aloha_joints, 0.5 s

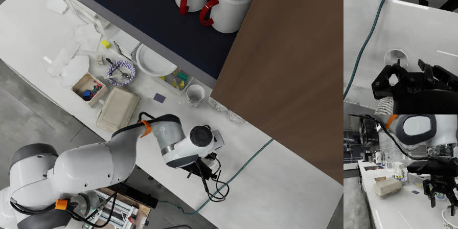R joints -5 13 -39 -121 5 136 -45, 423 -410 120, 0 -11 -99, 3 99 -11, 66. Camera 270 -346 1125, 26 11 -96, 39 -92 0
[-0.087, 0.226, -0.677, -2.107, 0.094, 2.367, -0.786, 0.75]

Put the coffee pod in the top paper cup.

[-0.081, 0.217, -0.674, -2.043, 0.086, 2.291, -0.768, 0.75]
